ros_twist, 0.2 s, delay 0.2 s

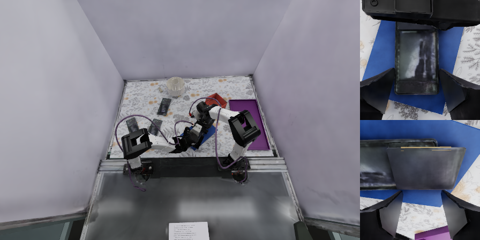R 255 -169 23, 10 10 -99, 82 -58 2, 64. L 189 -74 27, 66 -47 -59, -58 -81 0, 76. Camera -179 -20 952, 49 4 -87, -3 -100 -6

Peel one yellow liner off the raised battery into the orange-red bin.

right_twist: {linear: {x: -0.001, y: -0.002, z: 0.000}, angular: {x: 0.00, y: 0.04, z: 0.00}}
right_gripper: {position: 0.064}
left_twist: {linear: {x: 0.000, y: 0.000, z: 0.000}, angular: {x: 0.00, y: 0.00, z: 0.00}}
left_gripper: {position: 0.056}
